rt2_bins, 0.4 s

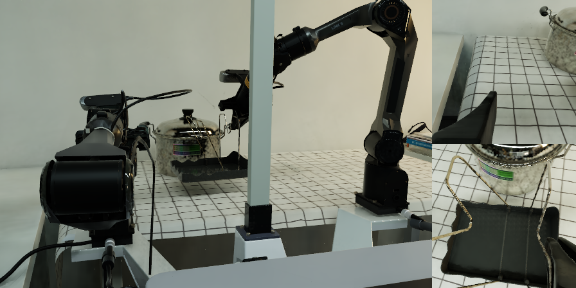R 234 -26 183, 64 15 -76, 21 -98 -2, 3. L 174 285 154, 94 -7 -34, -5 -100 6, 100. Camera -736 299 326, 95 -26 -19, -27 -96 1

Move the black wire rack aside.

0 120 155 118 128 129 137 255 128 128 128 128 128 128 0
